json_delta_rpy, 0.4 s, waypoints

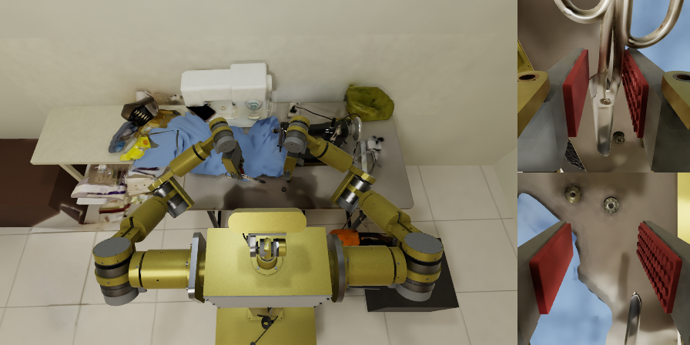R 444 -97 151, 1 6 -100, -98 21 1, 41. L 454 98 121, -3 -15 -99, 97 -23 1, 21. Camera -168 13 1335, 46 0 -89, -1 -100 -1

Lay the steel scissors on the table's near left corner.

{"right": {"position": {"x": 31.8, "y": -141.5, "z": -13.0}, "rotation": {"roll": -20.5, "pitch": 4.4, "yaw": 1.7}, "grip": 0.72}, "left": {"position": {"x": -15.5, "y": 126.3, "z": -51.9}, "rotation": {"roll": -6.5, "pitch": 1.6, "yaw": 1.5}, "grip": 0.00}}
